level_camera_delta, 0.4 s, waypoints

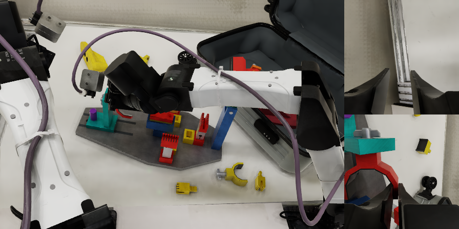R -29 569 544, -42 61 68, 8 -72 69, 7. L -256 470 452, -29 62 73, 89 46 -4, 29. Camera 710, 10 76 64, 99 -13 0

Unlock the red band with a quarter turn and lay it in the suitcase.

R505484493545506496493 L500500500500500500501
